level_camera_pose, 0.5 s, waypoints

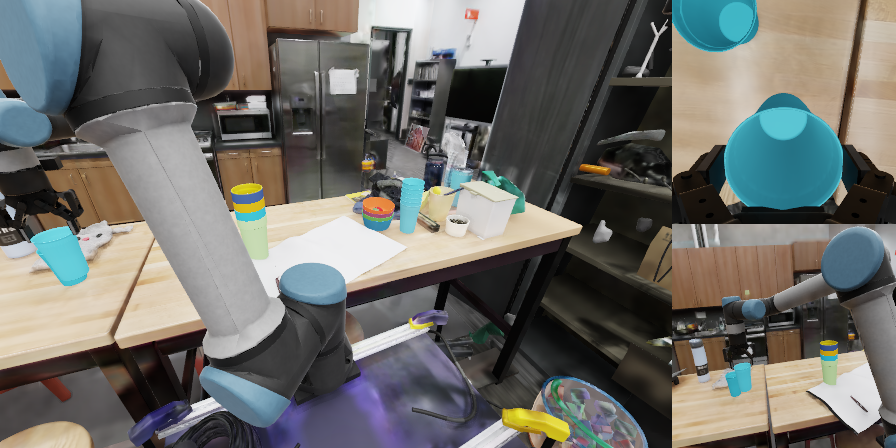R -651 321 545, 1 100 0, 91 -1 41, 71. Camera 520, 0 48 88, 100 0 0
R337580386501600500591499541071

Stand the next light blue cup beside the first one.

R323599383501600500591500542032
